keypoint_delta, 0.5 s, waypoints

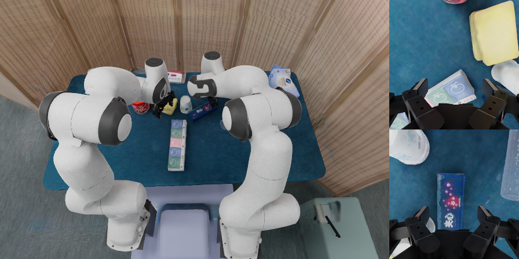R 83 1050 734, 0 100 -3, 58 -2 -81, 78. L -133 1015 654, 4 100 -5, 57 2 82, 85. Camera 1141, 1 88 48, 100 -1 0

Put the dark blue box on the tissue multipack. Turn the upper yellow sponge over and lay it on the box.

R495526500503499512498502499 L520527596459498522520502502
